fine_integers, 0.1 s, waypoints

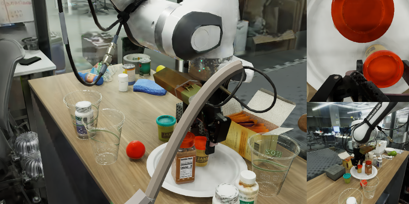R 636 47 52, -3 1 -100, 1 100 1, 51. Camera 204 -490 472, 45 79 -42, 87 -50 0
63606,4746,5160,-115,-31149,-213,5057

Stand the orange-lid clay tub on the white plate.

64257,4680,5138,-16,-31488,-67,992
